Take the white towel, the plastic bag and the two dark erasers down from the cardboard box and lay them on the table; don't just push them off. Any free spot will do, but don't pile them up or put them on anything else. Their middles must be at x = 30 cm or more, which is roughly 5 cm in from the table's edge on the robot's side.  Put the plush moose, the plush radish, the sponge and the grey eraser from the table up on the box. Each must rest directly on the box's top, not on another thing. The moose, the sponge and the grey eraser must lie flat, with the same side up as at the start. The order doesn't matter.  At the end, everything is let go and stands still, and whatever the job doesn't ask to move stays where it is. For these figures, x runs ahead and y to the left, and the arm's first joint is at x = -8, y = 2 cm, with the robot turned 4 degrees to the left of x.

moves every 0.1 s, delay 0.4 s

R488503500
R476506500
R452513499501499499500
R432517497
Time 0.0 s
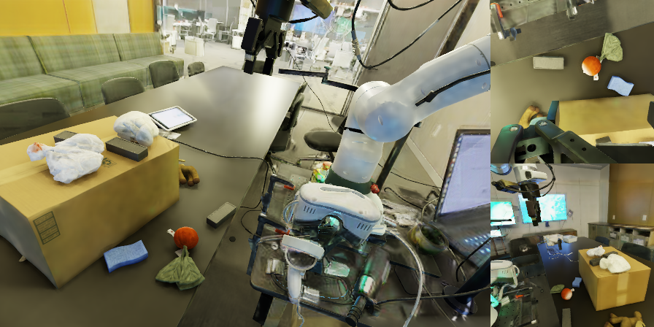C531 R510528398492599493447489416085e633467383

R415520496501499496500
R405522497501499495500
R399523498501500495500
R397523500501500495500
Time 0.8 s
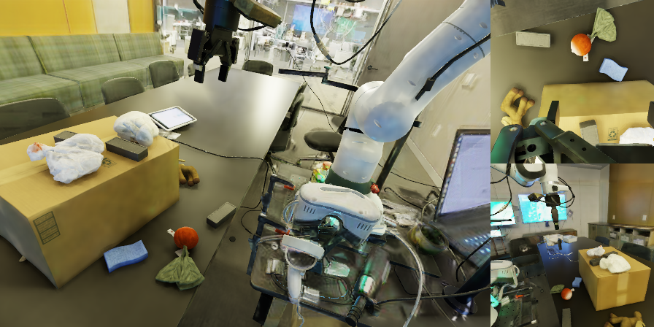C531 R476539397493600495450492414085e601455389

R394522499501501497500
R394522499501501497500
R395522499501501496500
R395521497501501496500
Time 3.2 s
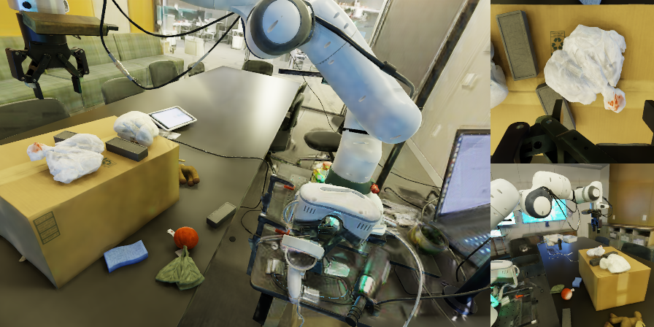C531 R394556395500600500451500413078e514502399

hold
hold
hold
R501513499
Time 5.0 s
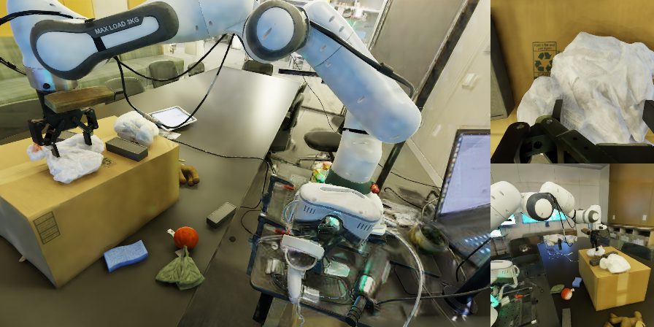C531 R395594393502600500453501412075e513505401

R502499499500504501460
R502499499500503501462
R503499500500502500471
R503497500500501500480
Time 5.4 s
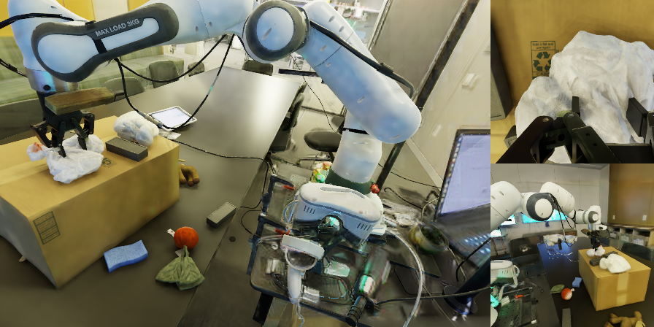C531 R395594393501600500452501412038e513505401

R503496500500500500489
R502496500
R501498499
R500487499
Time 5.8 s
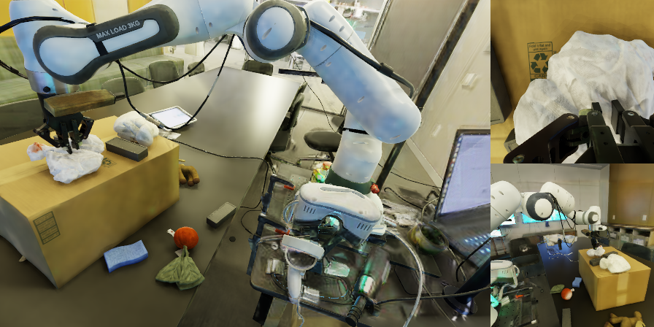C531 R395595393500600500449500414003e513504401

R500475499
R507458503500502500500
R516444507500503499500
R522449509499504498500
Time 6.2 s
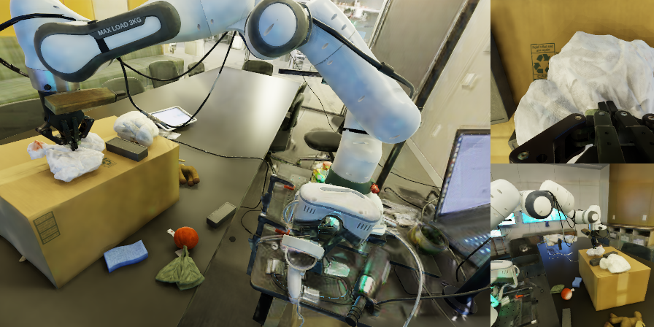C531 R395593393500600500449500414001e514502401

R526460509499504497500
R522479504498502497500
R516494499498501497500
R511502496497501497500
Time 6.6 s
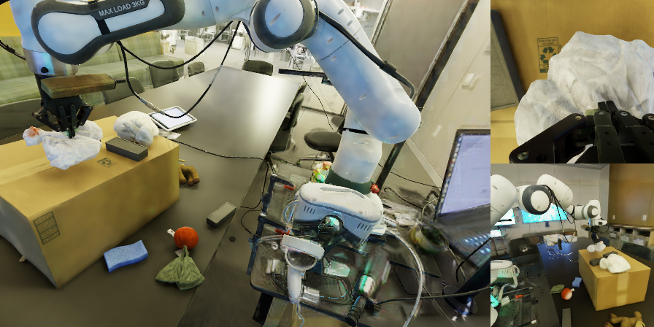C531 R396580395498600502448500415001e517496402

R506504494497501498500
R503503494497501498500
R501500495497500499500
R500499496
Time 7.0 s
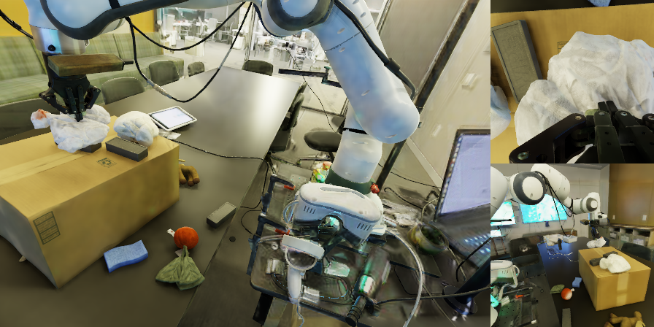C531 R401574398499600503446502416001e521490403

R499499498
hold
hold
hold
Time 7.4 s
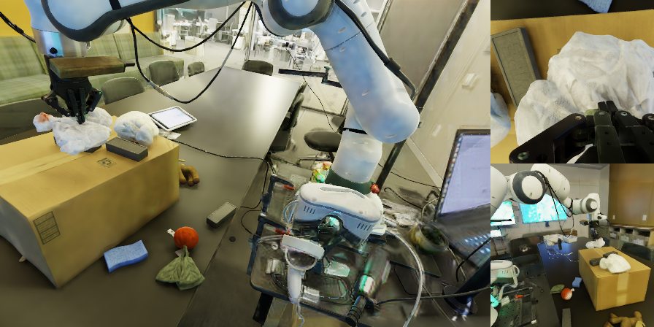C531 R402575396500600501445501416001e521489403

hold
hold
R498499500
hold
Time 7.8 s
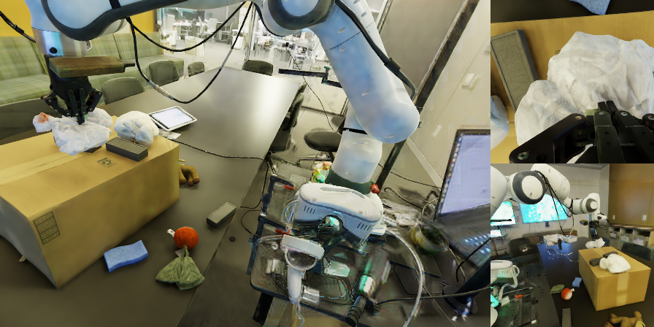C531 R402575396500600500445500416001e521489403

hold
R498501500
R499502500
R499502500
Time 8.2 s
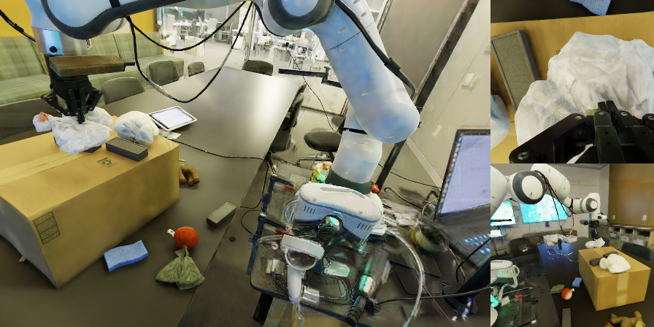C531 R402575396500600500446500416001e521489403

R508495503500502500500
R517487506500503500500
R539475516500507500500
R561465525500509500500
R582463535501512500500
R595467541502514501500
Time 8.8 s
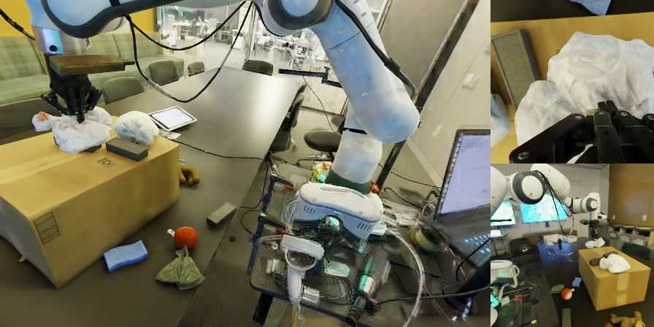C531 R402574397500600500446500416001e523487403

R604478545502515501500
R608489546502515501500
R609499548503515501500
R607505549503515502500
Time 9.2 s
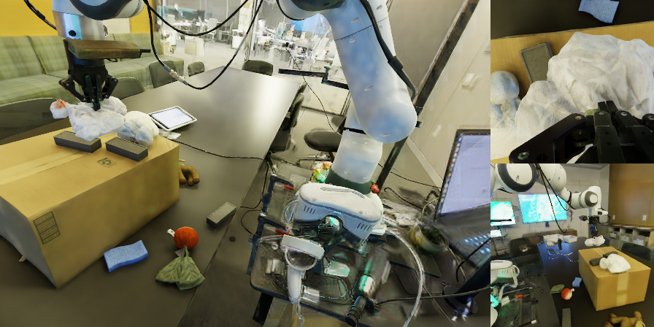C531 R415564405501600498440499420001e533476405

R605509549502514503500
R602512548502513503500
R598520548502513503500
R593527547502512503500
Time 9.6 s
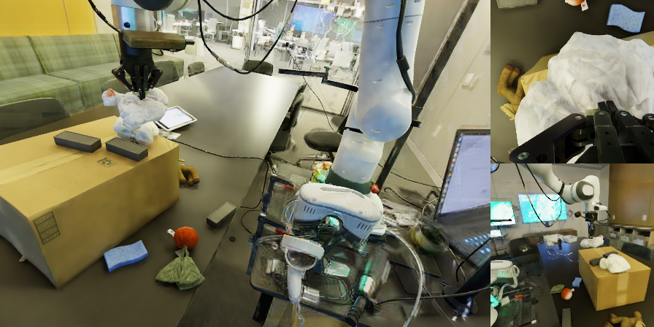C531 R441561420503600499429501429001e554461405

R584540546502512504500
R577551544501512504500
R566563541501512504500
R556570539501512503500
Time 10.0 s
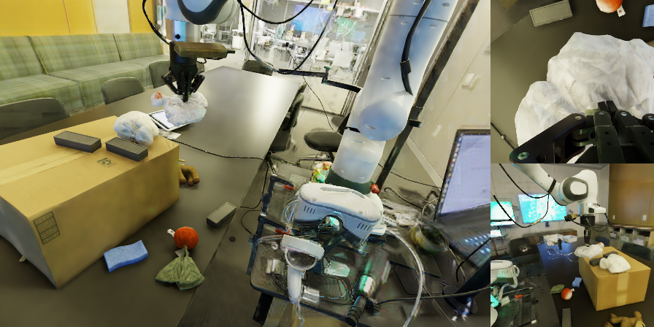C531 R467565436504600499421502439001e570455403

R545577535501512503500
R535583534501512502500
R526589532501511501500
R519593531501511501500
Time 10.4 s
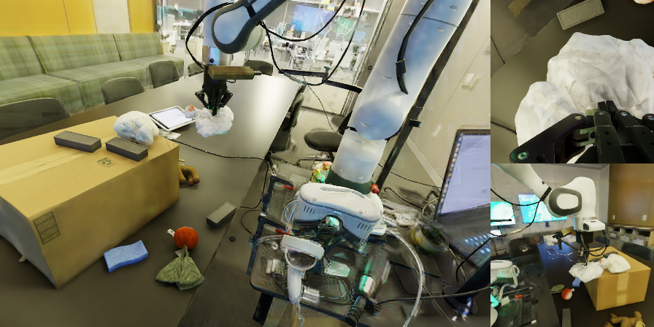C531 R486582451502600499414501449001e574454405

R513596530501512501500
R509598529501512501500
R503598529501512500500
R499598530501512500500
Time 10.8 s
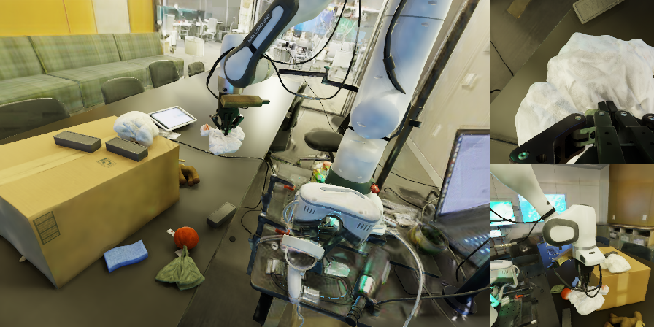C531 R495606461501600499408500460001e563459414

R495588525501510501500
R494579520502508501500
R493561512501505502500
R493546507501503502500
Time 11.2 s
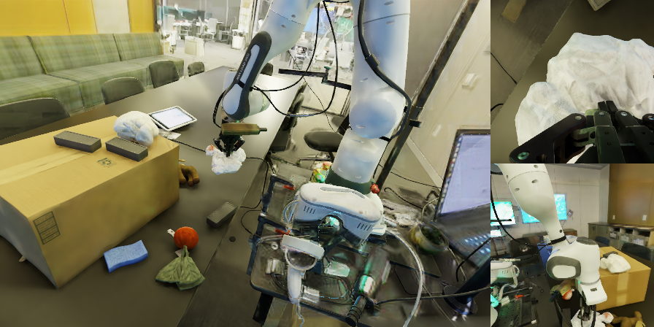C531 R499633468501600499404501471001e546473428

R493529504501502502500
R494518503501502502500
R496508502502502502540
R497503501502502502540
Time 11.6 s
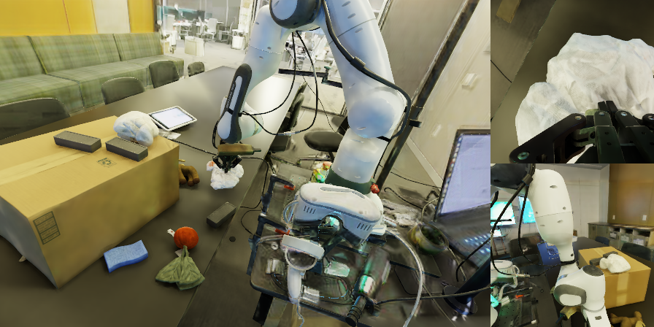C531 R499654472502600499403502476001e535488438

R498500501501502502540
R499499500501502502538
R499499500501502502529
R500499499501502502521
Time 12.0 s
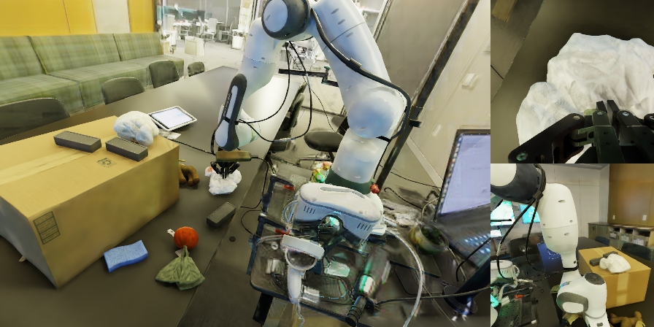C531 R498659473502600499403502476012e532494440

R501499499501502501513
R502499498
R503499498
R503499498
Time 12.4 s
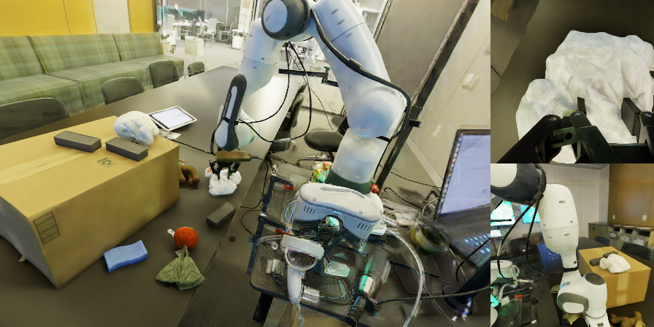C531 R497659473501600500403501476046e532494440

R502499498
R501498498
R500498499
R500498499
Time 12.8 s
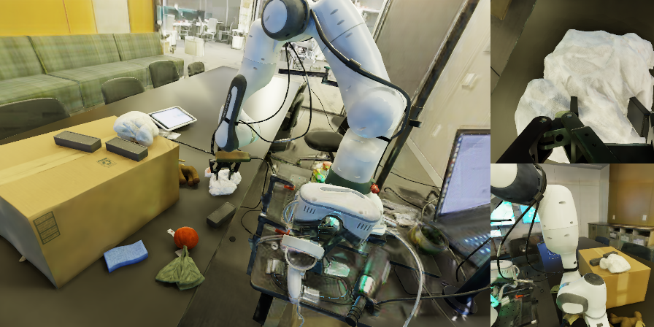C531 R497659473500600500403500477050e532494440

R500498500
R500498500
R500498500
R500498500
R500498500
R500498500
R500498500
R500485500
R500473500
R498454486501498500500
R497439473502497500500
R493444446504496500510
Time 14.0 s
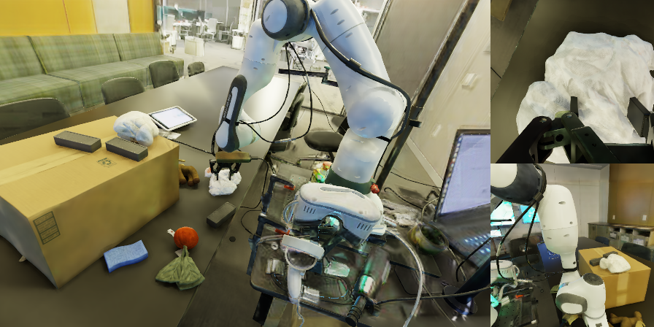C531 R497659473500600500403500478050e533493439

R489454425505495500510
R487471409506494500514
R485485406507493501507
R485496409508494501512
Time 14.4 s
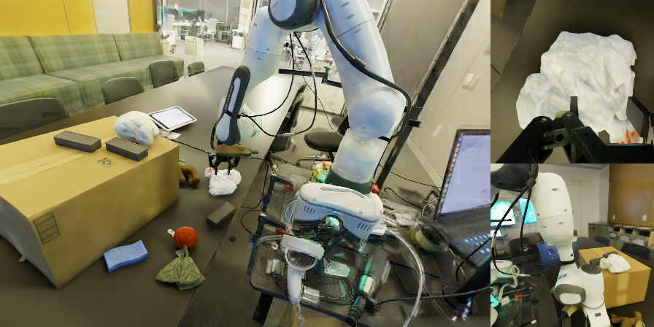C531 R494646469498600503403499475053e534485431

R484502414509494502506
R481505418509494503511
R479507420509494503506
R477511422510494503511
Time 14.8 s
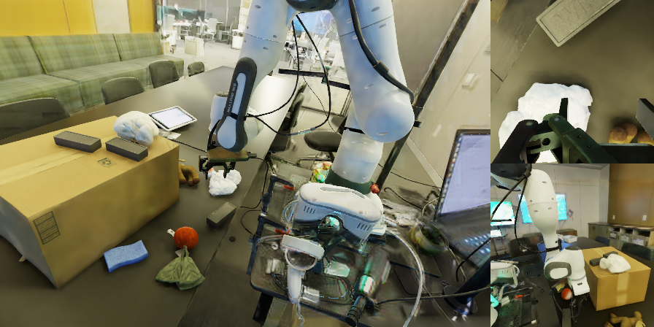C531 R488640439497600508405500468069e533477409

R475513424510494504505
R472514429510494504500
R470514435509494503500
R473513454508496502500
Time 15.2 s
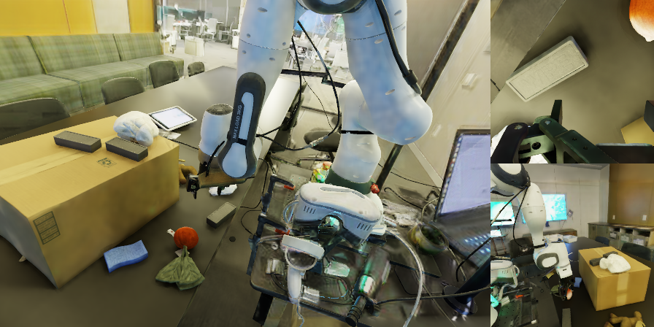C531 R484639410494599515408500462080e533478383

R476512470507497501500
R481510490505499501500
R484508502504500500500
R487507507
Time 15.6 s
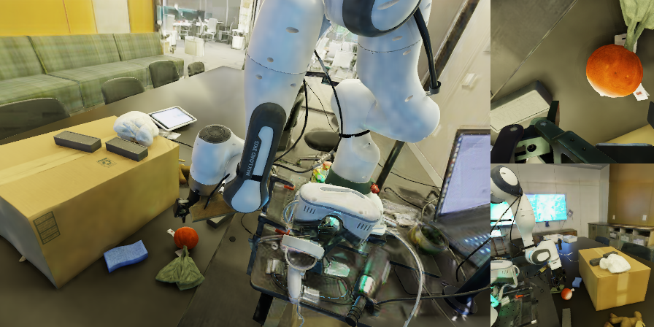C531 R480641385488597521410499455085e538482362

R488506507
R490506504
R491506502
R492505501
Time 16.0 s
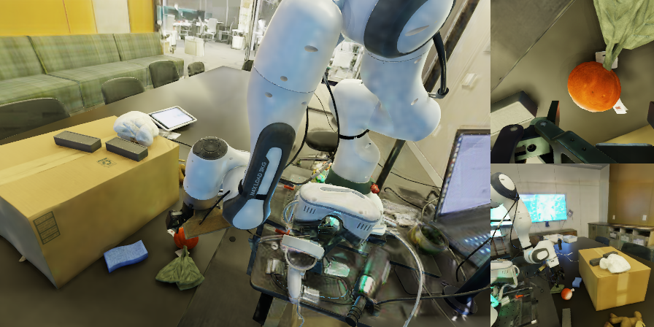C531 R478642382487596523411499455085e540485354

R494504501
R497503501
hold
hold
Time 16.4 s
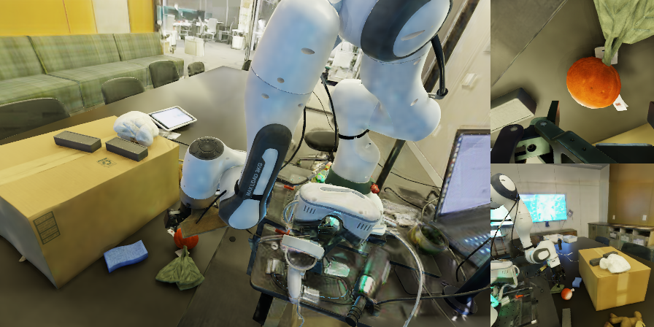C531 R476643383488596524411500455085e540486354

R501498500
R501498500
R501498500
R501498500
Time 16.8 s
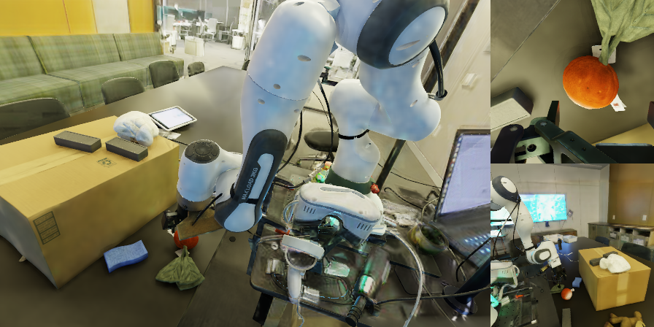C531 R475644383488596525411500455085e539488353

R501498500
R501498500
R501498500
R502498499
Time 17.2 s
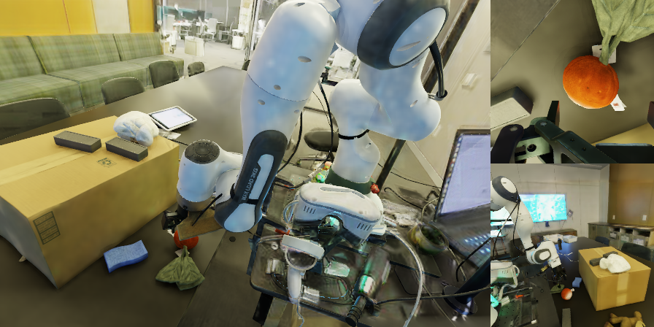C531 R475644383488596525411500455085e539488352

R499509503
R497520506499502500500
R495535510
R491549513
R488556514
R487560514
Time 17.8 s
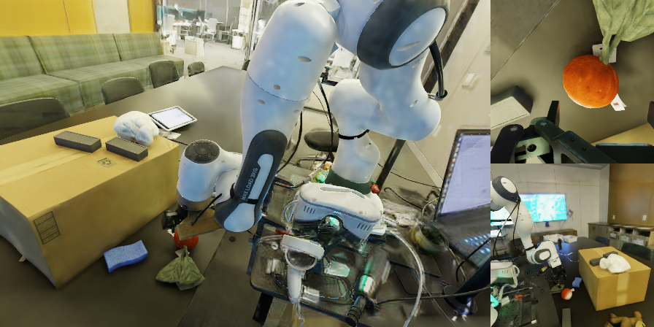C531 R475645383488596525411501455085e537489353

R488554511
R489547507
R490536503
R492527500
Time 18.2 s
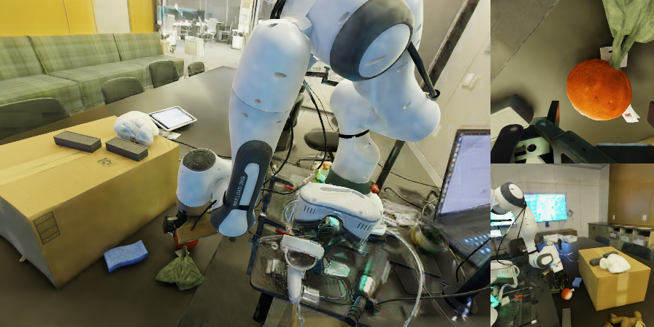C531 R474656387490596525410502457085e531496355

R493519499
R495513498
R496511498498500502460
R497509498498500502460
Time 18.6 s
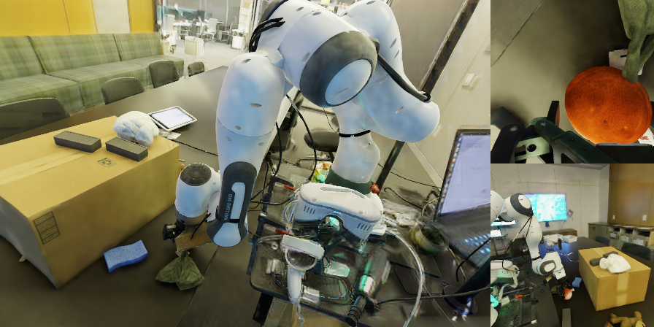C531 R473665390490596526410502456085e525505356

R498509498498500502460
R498509498499500501460
R499509499499500501460
R499508499500499501460
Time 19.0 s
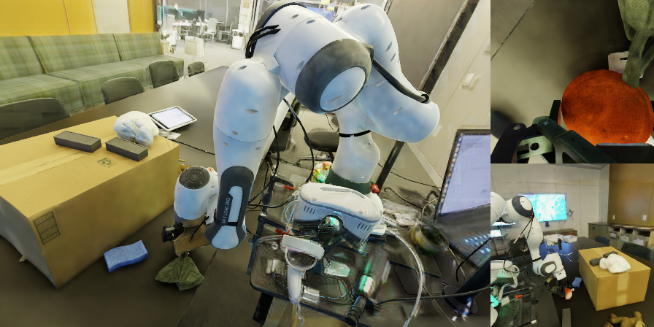C531 R472666390489596526410502456072e524507356

R499507499500499500460
R500505499
R500504499
R500503499
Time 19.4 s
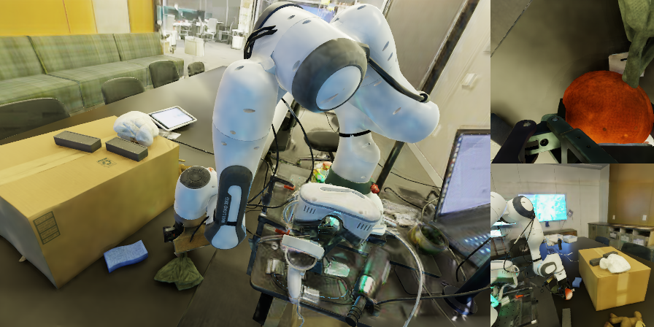C531 R472667390488596525410500456070e523507357

R500502499
R500502499
R500502499
R500502499
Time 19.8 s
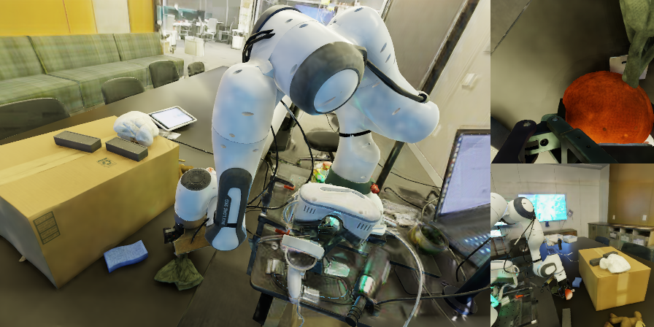C531 R471668390488596525410500456070e523508357

hold
R500490499
R500479499
R496455498500496500490
R493431496500493500490
R491417495500489499490
R495412492500486497490
R503425493499488496490
R510441495499490496490
R516461499499495496490
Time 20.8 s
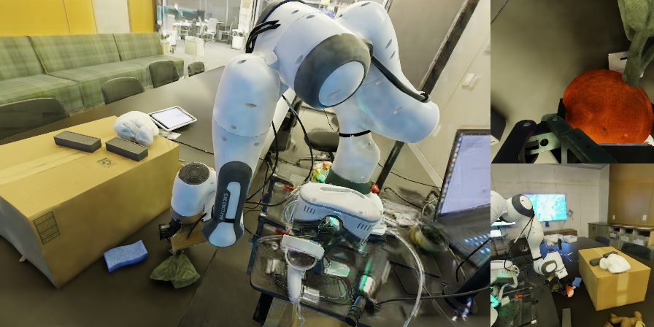C531 R465659389483596524413498450070e526502357

R519475501500497496490
R519484502500499496490
R518487502500500497490
R516487502500500497490
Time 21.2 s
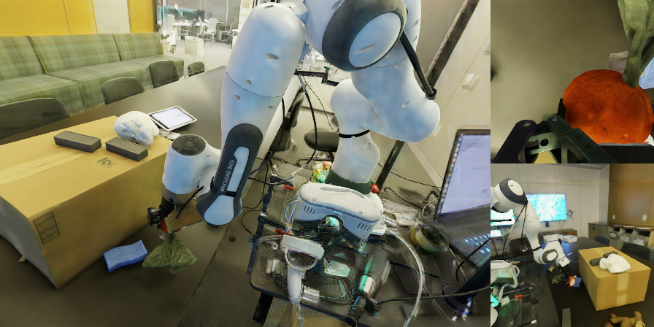C531 R460642386481596522420497441070e532490359

R515486501
R512486500
R508487498
R504491498
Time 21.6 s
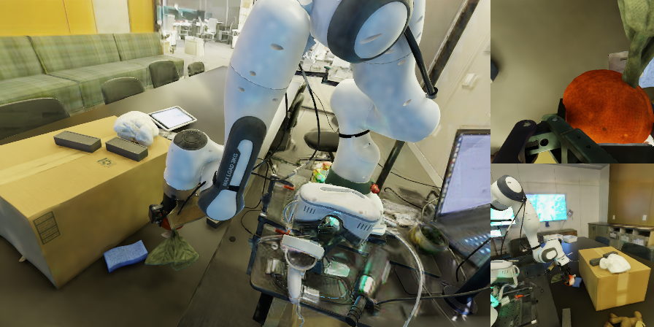C531 R462642387482596522420499440070e534487360

R501495499
hold
R498502501
R498503500
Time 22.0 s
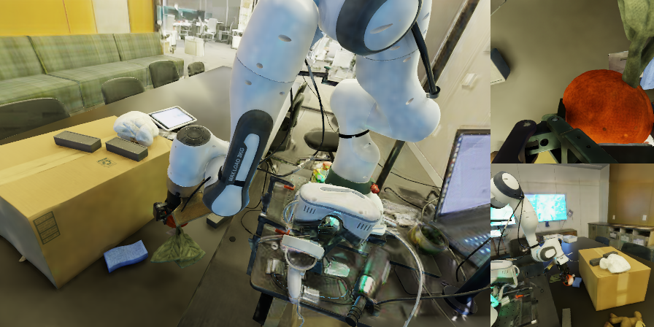C531 R465638387484596522421500439070e536485360

R498504500
R497503500
R497503500
R497503500
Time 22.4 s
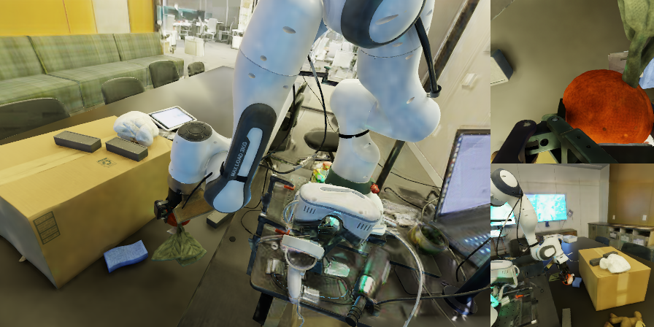C531 R466638387484596521420500440070e537483361

R497503500
R497503500
R493493499501497500490
R488482497500494500490
R478459495500488500490
R472439492500483500490
R464422490499478499490
R460414488498475499490
R454415490497473498490
R449419494498473498490
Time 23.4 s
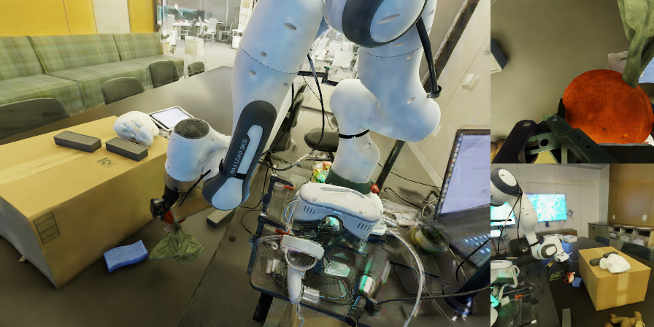C531 R460632387481596522426501433070e539480363

R441428499498472498490
R433436502499472499490
R425449505499472499490
R419460506499472499490
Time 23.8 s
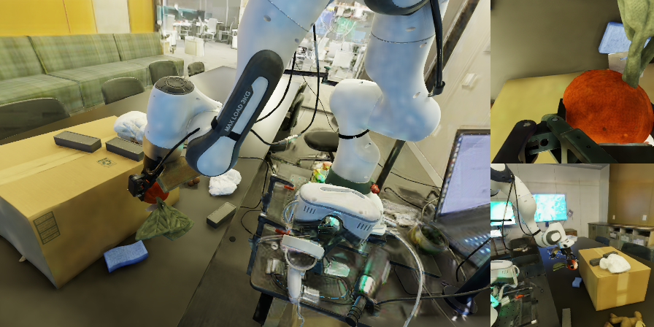C531 R446608384476596517443500418070e545471371

R413473507499472499490
R407483507499472499490
R402496508500472499490
R398505507499472499490
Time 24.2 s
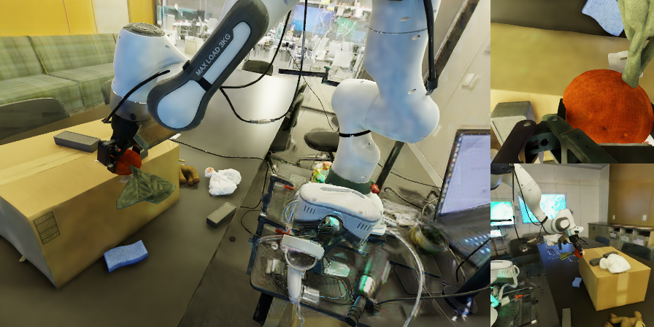C531 R426590386473596510466500406070e542469380

R398517506499472499490
R402525504498474500490
R419522501498479502490
R428519496497484506490
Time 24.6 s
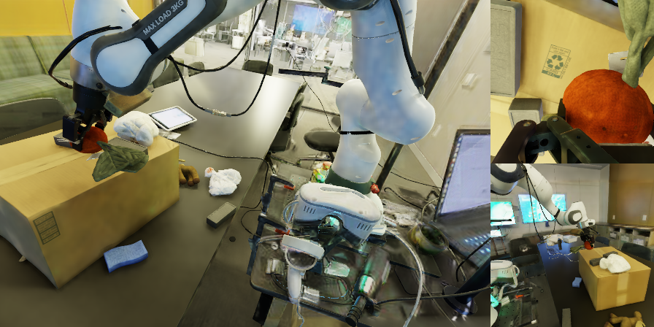C531 R402583391473596504491502400070e531479386

R438516491496487507490
R460521489496490504490
R474528491497493502490
R483526493497495502490
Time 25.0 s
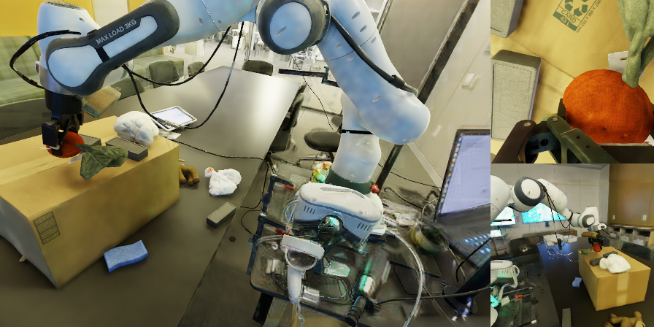C531 R383593395476597500511503401070e516499391

R488520493497496502490
R490510494496496502515
R491505494496496502515
R493505494496496502515
